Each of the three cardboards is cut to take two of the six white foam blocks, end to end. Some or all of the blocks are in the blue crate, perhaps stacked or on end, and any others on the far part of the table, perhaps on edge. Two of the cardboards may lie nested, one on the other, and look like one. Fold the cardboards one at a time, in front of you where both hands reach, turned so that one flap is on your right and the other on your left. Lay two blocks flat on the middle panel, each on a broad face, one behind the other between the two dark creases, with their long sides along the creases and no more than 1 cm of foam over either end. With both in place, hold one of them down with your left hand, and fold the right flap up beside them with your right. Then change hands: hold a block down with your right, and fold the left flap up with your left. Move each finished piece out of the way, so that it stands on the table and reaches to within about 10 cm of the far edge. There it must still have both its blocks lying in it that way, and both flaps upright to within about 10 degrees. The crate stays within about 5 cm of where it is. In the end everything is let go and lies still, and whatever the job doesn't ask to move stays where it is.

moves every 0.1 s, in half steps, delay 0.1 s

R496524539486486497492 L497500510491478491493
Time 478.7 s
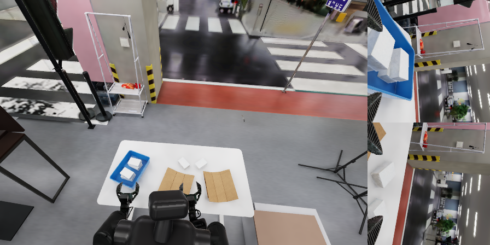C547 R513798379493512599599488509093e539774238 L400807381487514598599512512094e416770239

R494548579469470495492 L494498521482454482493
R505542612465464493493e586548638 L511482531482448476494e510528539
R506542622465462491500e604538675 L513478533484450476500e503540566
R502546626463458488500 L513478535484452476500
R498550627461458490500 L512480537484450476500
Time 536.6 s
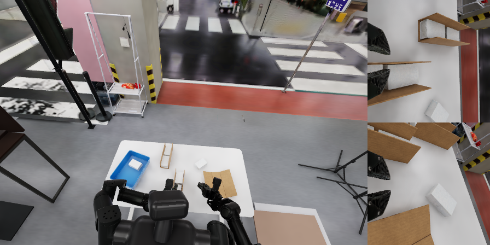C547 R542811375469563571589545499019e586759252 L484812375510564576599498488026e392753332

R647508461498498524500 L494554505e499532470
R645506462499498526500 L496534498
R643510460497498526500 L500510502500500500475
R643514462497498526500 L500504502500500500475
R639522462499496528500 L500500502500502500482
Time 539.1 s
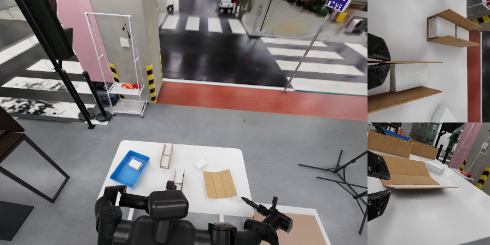C547 R614822354432535564550586505019e595747291 L483819376510564576599499488003e393758328

L503450546
L506454602
L510476640
L506490660e531484531
L506490660e541490528
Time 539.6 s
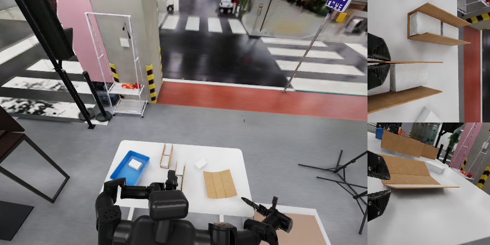C547 R614822353432535564550586505019e595747291 L486814399511565575599500486003e397752335

L505492656
L503494654
L504494644
L501498633
L500516580e551500511
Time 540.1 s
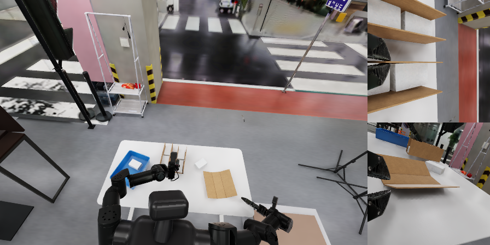C547 R614822353432535564550586505019e595747291 L488815434511565575599499487003e408749342

L498530536e532514497
L500532502500498500516
L500514498500500500516
L502502500500500500514
L502500500500500500506
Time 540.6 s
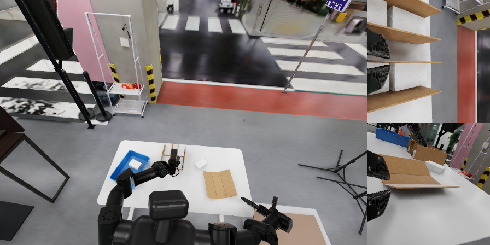C547 R614822353432535564550586505019e595747291 L487819439510564576599499488016e414750343

hold
hold
hold
R481516516 L502484498
R461532534 L502468496
R448532545 L490440485500498498540
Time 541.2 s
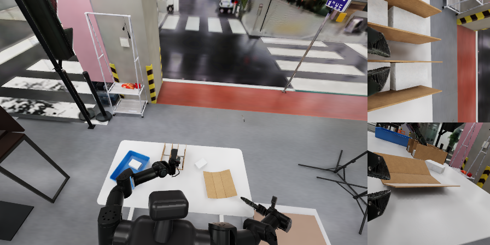C547 R610826356432536564550587505019e594749291 L487817438509564576599500488018e412749342

R450520547 L480422476498494498540
R469512527e489526473 L431450477489474493540
R483508510 L390484481483454488540
R492500501498500498481 L358514482479444488528e452530465
R492490501500500500481 L361518478479446486518e458530464
